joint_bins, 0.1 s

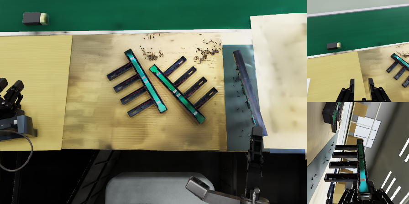R joints -20 29 -35 -92 -71 47 -30, 390 -233 98, 99 -13 5, -2 25 97, 23. L joints -47 79 76 -124 -88 9 36, 472 273 201, 81 -14 -56, -16 -99 2, 28. Camera 360 -38 612, 19 6 -98, 1 -100 -6

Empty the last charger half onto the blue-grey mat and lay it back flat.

124 130 133 118 139 121 130 0 128 128 128 128 128 128 128 106
